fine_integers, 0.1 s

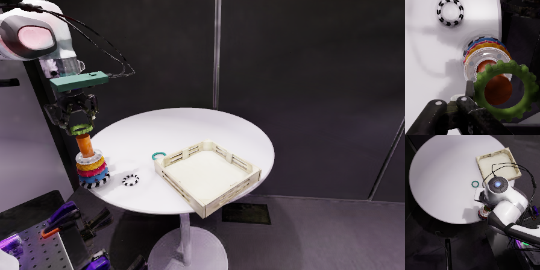R 313 215 222, 0 -5 -100, -99 -15 1, 66. Camera 180 -485 528, 61 63 -48, 72 -69 0
31269,21462,22241,23547,-20204,563,6646

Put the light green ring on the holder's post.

31462,22857,21640,24009,-20245,82,2604
